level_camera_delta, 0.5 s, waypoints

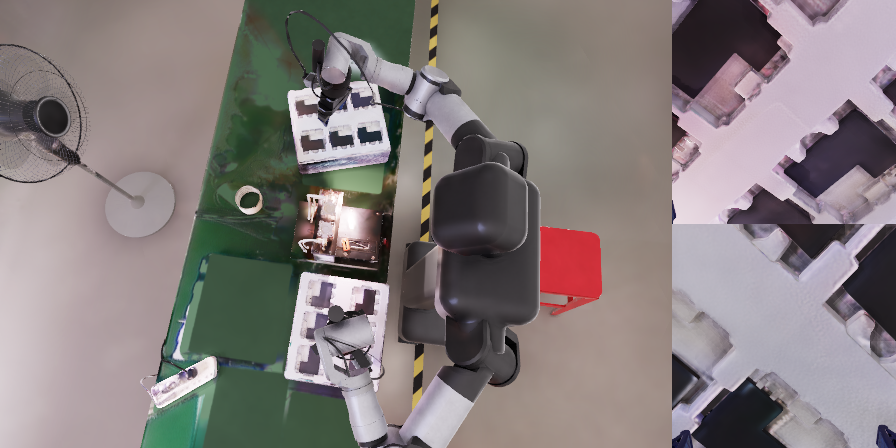R -5 1211 696, -11 99 -2, 59 8 80, 83. L 13 1182 2, 0 100 1, -81 1 -59, 102. Camera 1379, 0 97 26, 100 0 0

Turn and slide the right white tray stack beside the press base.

R518514515501512487499 L500500500500500500501
